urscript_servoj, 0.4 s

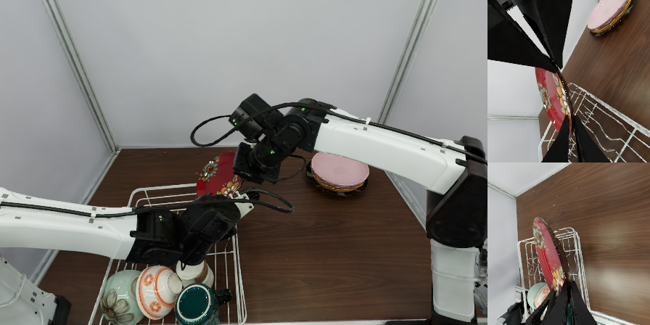R joints 59 113 117 -61 10 65, 282 8 245, 43 36 -83, -6 -90 -42, 5. L joints -75 89 57 -9 -54 21, 234 62 204, 90 -21 -38, -44 -48 -76, 7. Camera -170 11 657, 77 0 -63, -1 -100 -1
servoj([1.0275, 1.9746, 2.0376, -1.0605, 0.1722, 1.1299]) # right
rq_move(243) # right
servoj([-1.3071, 1.5553, 0.9979, -0.1488, -0.9510, 0.3608]) # left
rq_move(236) # left

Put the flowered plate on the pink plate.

servoj([1.0292, 1.9713, 2.0448, -1.0607, 0.1656, 1.1358]) # right
rq_move(255) # right
servoj([-1.3072, 1.5553, 0.9979, -0.1415, -0.9510, 0.3632]) # left
rq_move(176) # left
